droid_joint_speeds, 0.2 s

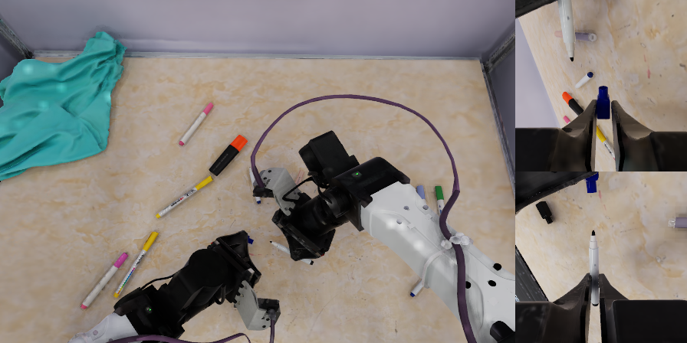R joints 28 107 79 -55 -32 -29, 266 -80 81, -18 53 -83, 81 -40 -43, 8. L joints -49 92 35 20 1 76, 285 16 58, 49 -62 -61, -57 29 -76, 13. Camera 163 -17 747, 36 1 -93, 1 -100 -1

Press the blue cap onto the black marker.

[0.00, 0.00, 0.00, 0.00, 0.00, 0.00, 1.00, -0.01, -0.01, -0.01, -0.01, -0.01, 0.00, 1.00]
